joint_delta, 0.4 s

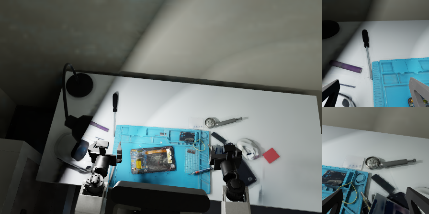R joints 27 -10 -3 123 -5 -30 8, 464 -238 146, 90 15 -42, 18 -98 3, 80. L joints -32 4 2 -125 4 27 1, 437 236 135, 91 -3 -40, -3 -100 -1, 89. Camera 70 -1 1326, 42 3 -91, 10 -99 2

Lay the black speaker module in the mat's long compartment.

R431362506430484451640483
